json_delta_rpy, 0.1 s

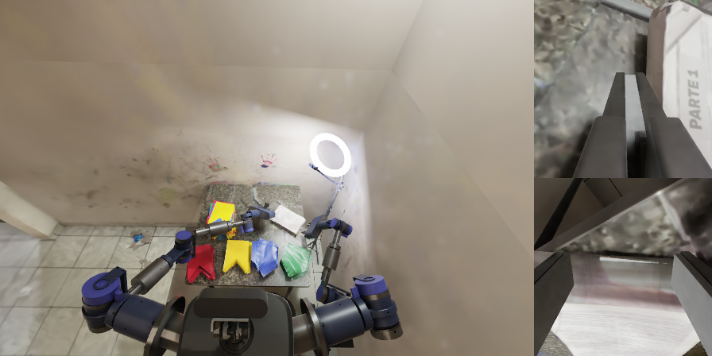R 542 -337 44, 32 34 -89, -83 56 -8, 51. L 677 -115 49, 52 -51 -68, -49 -83 25, 0. Camera -96 -66 1356, 63 -1 -78, 1 -100 2

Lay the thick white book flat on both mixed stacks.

{"right": {"position": {"x": 0.0, "y": -0.2, "z": -0.5}, "grip": 0.55}, "left": {"position": {"x": 0.1, "y": 0.0, "z": -1.6}}}
